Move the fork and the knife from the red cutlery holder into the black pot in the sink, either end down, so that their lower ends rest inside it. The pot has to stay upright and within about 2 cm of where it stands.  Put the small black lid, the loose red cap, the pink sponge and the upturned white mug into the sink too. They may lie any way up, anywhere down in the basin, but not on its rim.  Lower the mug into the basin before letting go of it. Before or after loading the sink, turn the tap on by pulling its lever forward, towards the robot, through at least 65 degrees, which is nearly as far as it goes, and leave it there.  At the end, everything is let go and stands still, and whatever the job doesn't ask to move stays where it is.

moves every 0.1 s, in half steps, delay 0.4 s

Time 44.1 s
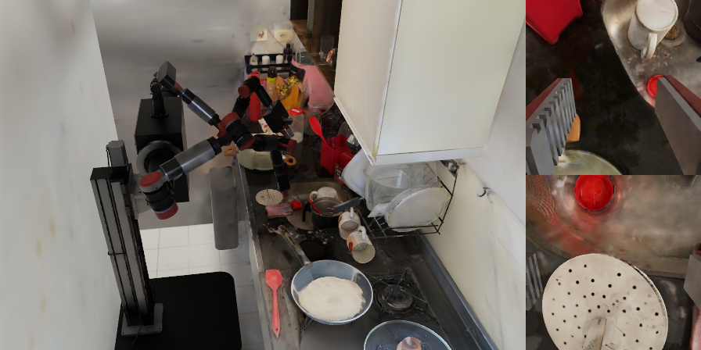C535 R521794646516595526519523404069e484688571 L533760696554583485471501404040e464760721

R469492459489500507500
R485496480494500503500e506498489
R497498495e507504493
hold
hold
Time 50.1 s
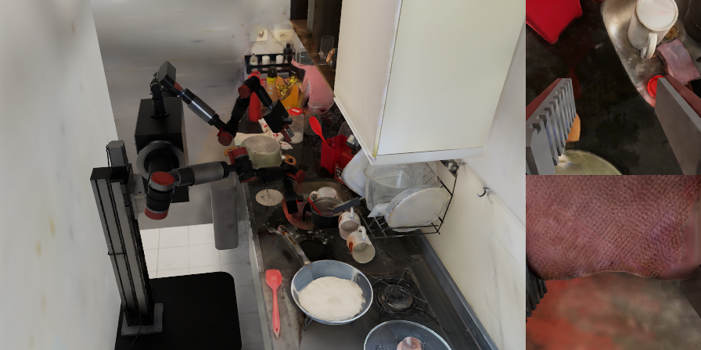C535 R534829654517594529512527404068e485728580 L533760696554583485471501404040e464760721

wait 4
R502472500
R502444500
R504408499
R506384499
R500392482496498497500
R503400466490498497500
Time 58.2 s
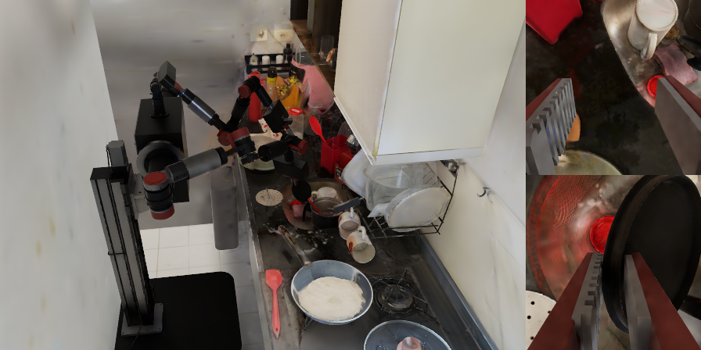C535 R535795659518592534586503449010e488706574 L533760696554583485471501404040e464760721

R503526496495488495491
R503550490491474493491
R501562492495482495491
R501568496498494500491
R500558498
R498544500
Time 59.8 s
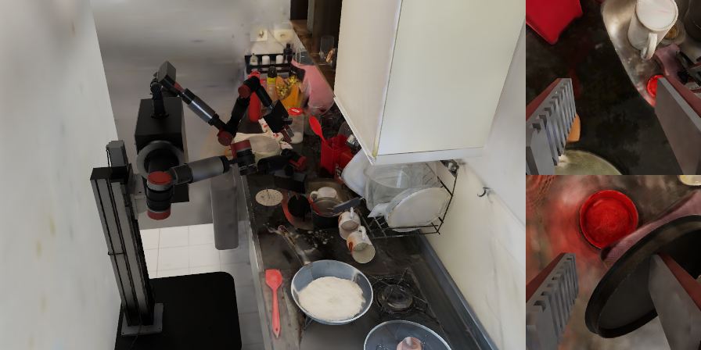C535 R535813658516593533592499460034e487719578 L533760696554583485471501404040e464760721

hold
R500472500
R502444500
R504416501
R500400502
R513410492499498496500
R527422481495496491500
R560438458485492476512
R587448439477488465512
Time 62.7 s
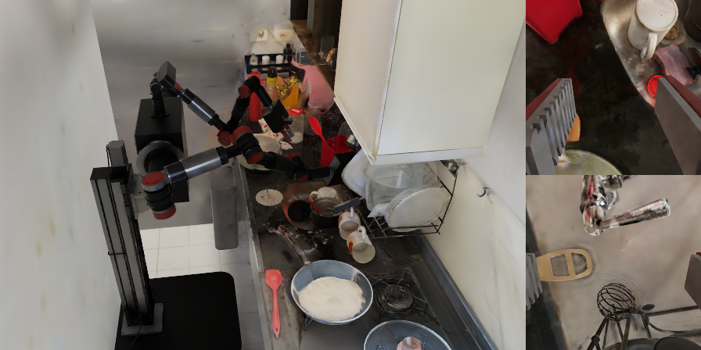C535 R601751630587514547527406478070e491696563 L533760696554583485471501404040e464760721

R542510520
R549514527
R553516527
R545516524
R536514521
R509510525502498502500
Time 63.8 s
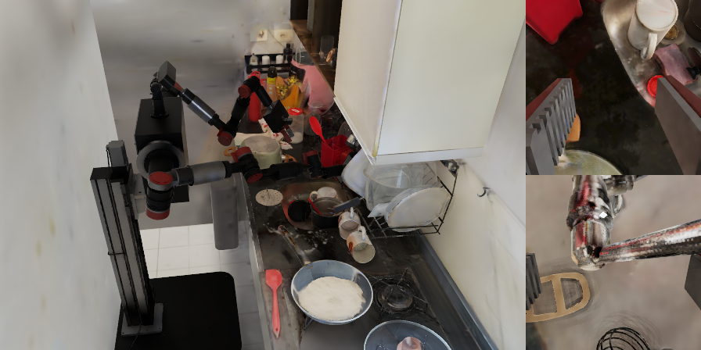C535 R615755640586513549528407477070e490721572 L533760696554583485471501404040e464760721

R477520521502492500500
R481522518502492500500
R483526518500492502500
R486528516502492502500
R491516509
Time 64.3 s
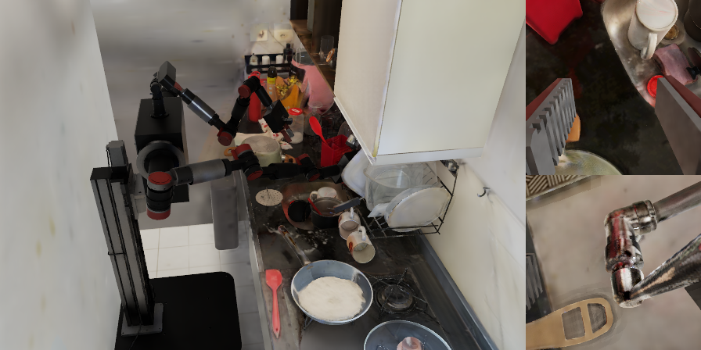C535 R609757646582513556531408476070e491719572 L533760696554583485471501404040e464760721

R498508502
hold
hold
hold
hold
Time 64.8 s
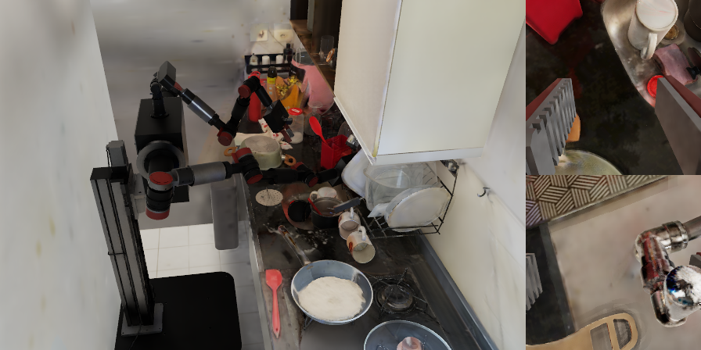C535 R606762649579513560533409476070e491722572 L533760696554583485471501404040e464760721

R492488485
R482476467
R456474454
R430486448
R410488435
R397486429
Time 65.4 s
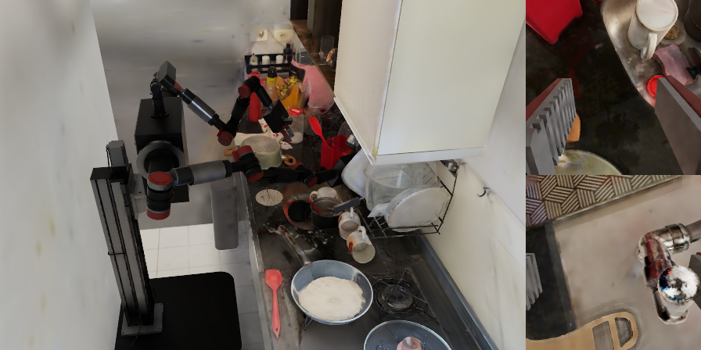C535 R605762649578514561533408479070e491720571 L533760696554583485471501404040e464760721

R395484425
R397484426
R408484431
R415488440
R439486455
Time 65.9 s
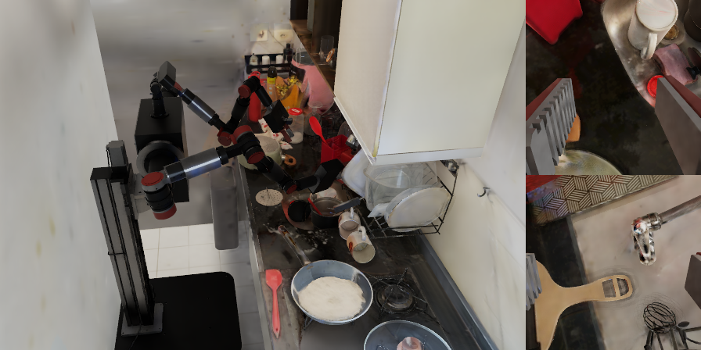C535 R584759634578514561534408478070e492693559 L533760696554583485471501404040e464760721

R462490471e496482473
R482494483e501492480
R497498494
hold
hold
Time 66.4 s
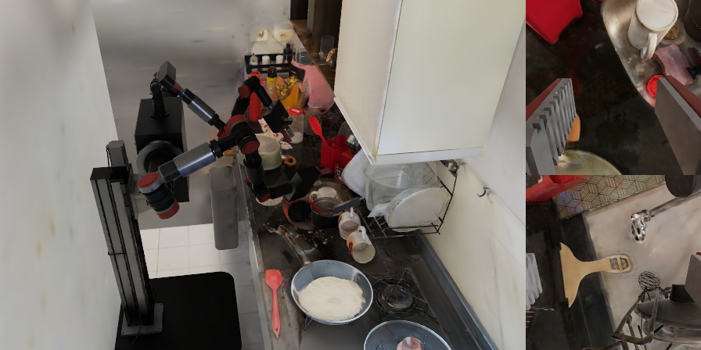C535 R560756617578514561534408478070e488679551 L533760696554583485471501404040e464760721

hold
hold
hold
hold
hold
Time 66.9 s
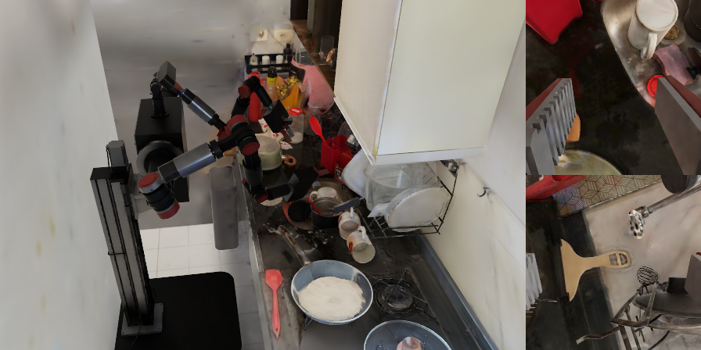C535 R558756615578515560534409478070e488679549 L533760696554583485471501404040e464760721

hold
hold
hold
hold
hold
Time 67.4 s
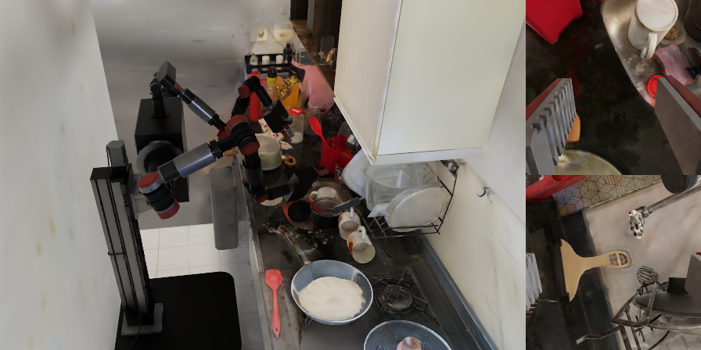C535 R558756615578515560534409478070e488679549 L533760696554583485471501404040e464760721

done
